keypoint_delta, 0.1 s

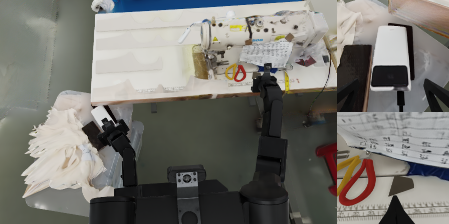R 406 1066 603, -5 61 79, 100 1 5, 0. L -303 1157 389, -48 60 64, 79 -1 61, 92. Camera 1108, -2 93 37, 100 2 0

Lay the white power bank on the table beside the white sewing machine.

R507498504500500500500500500 L499502501496502497503501503
